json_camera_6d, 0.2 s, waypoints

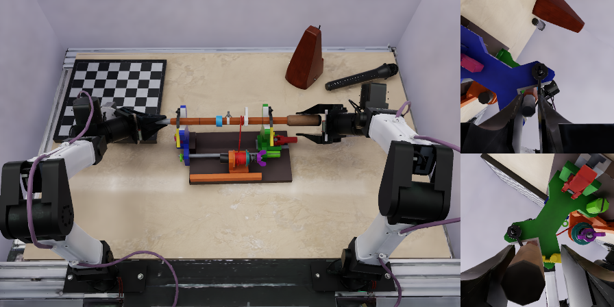R 192 -78 986, -69 -7 72, 1 99 10, 50. L -185 -85 978, 71 -33 62, 0 -88 -47, 14. Camera 957, -1 -48 -88
{"right": {"position": [0.192, -0.078, 0.986], "rotation": [0.724, -0.079, 0.686, 0.012, 0.995, 0.102], "gripper": 0.050}, "left": {"position": [-0.185, -0.085, 0.978], "rotation": [-0.706, -0.330, 0.626, -0.002, -0.884, -0.468], "gripper": 0.014}}

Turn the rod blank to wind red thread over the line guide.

{"right": {"position": [0.195, -0.090, 0.977], "rotation": [0.706, -0.306, 0.639, 0.012, 0.907, 0.421], "gripper": 0.050}, "left": {"position": [-0.182, -0.081, 0.978], "rotation": [-0.714, -0.117, 0.690, -0.013, -0.984, -0.179], "gripper": 0.000}}
